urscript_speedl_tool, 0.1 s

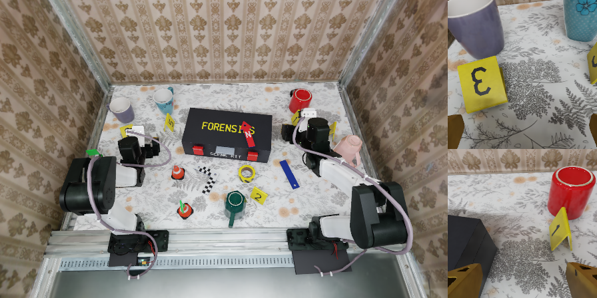R 261 761 544, -11 47 87, 99 7 9, 62. L -340 837 533, -18 44 88, 98 12 14, 93. Camera 901, -1 86 51, 100 1 0

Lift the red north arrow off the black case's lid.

speedl(in_tool([0.027, -0.105, -0.021, 0.06, -0.45, 0.01]), a=5) # right
rq_move(84) # right
speedl(in_tool([0.000, 0.000, 0.000, 0.00, 0.00, 0.00]), a=5) # left
rq_move(0) # left
